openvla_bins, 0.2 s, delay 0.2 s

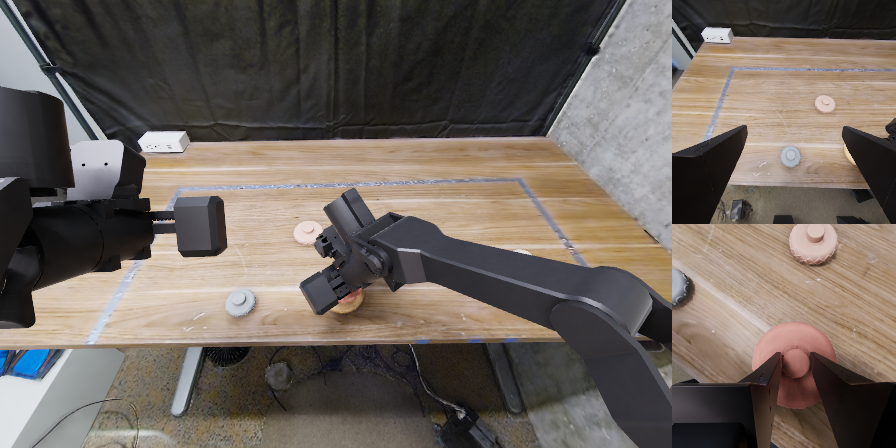R 10 106 560, -28 32 90, 80 -44 41, 22. L -212 -3 368, 0 -12 99, 100 -4 0, 86. Camera 547, -1 -69 -72

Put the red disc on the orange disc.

128 130 130 128 128 128 23 128 128 128 128 128 128 255
